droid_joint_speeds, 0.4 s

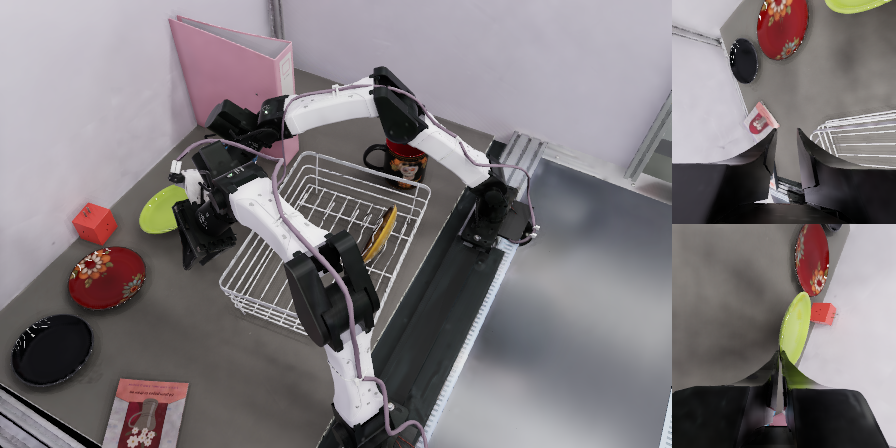R joints 26 140 123 -30 -30 -92, 546 25 101, 28 71 -65, 66 35 67, 5. L joints -25 103 92 -49 -29 7, 411 208 185, 60 25 -76, -24 -85 -47, 31. Camera -107 614 1031, 31 -55 -78, -87 -49 0

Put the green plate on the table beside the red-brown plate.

[-0.01, 0.23, 0.00, 0.31, 0.00, -0.04, 1.00, 0.00, 0.00, 0.00, 0.00, 0.00, 0.00, 0.64]
